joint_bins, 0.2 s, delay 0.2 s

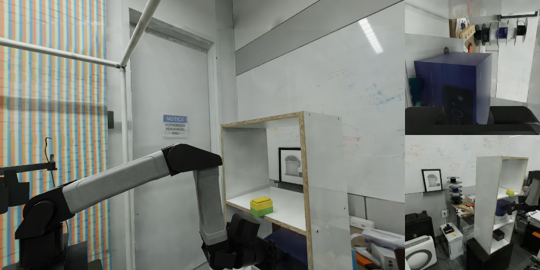R joints -20 163 78 63 -23 -97, 559 -170 -125, 94 9 -34, 34 -1 94, 15. Camera 67 -453 236, 58 81 4, 81 -58 -4

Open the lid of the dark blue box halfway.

128 127 127 127 129 128 51
